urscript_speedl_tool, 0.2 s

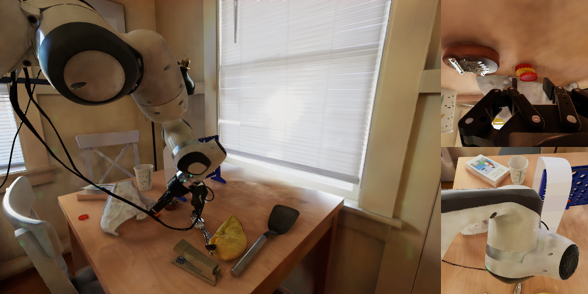R -242 401 717, -71 70 8, -12 -1 -99, 48. Camera 434, 0 23 97, 100 0 0

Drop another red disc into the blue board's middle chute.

speedl(in_tool([-0.001, 0.001, 0.002, 0.00, 0.00, 0.00]), a=5)
rq_move(114)
